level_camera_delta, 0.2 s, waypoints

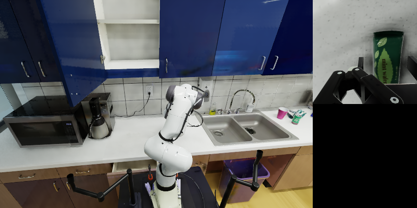R 185 915 1111, 0 100 -2, -95 1 31, 69. Camera 1120, 0 47 88, 100 0 0

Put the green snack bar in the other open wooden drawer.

R500505511503500500501
